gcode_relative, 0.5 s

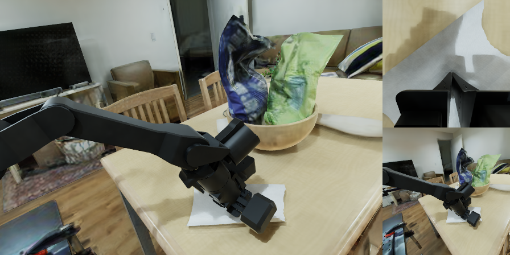R 529 -120 16, 45 1 -89, 0 -100 -2, 0. Camera 253 -375 409, 52 74 -42, 76 -63 -16

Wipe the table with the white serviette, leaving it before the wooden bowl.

G91 G1 X0.4 Y-29.4 Z0.4
